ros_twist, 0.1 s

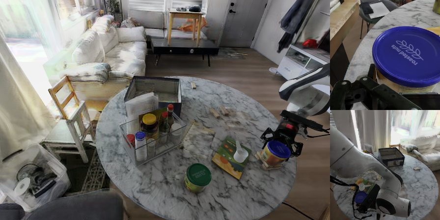R 390 -200 55, -16 89 -42, 99 17 -1, 88. Camera 380 449 609, 58 -51 -63, -62 -78 6

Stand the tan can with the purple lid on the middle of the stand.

twist: {linear: {x: 0.000, y: -0.003, z: 0.004}, angular: {x: 0.00, y: 0.00, z: 0.00}}
gripper: {position: 0.088}
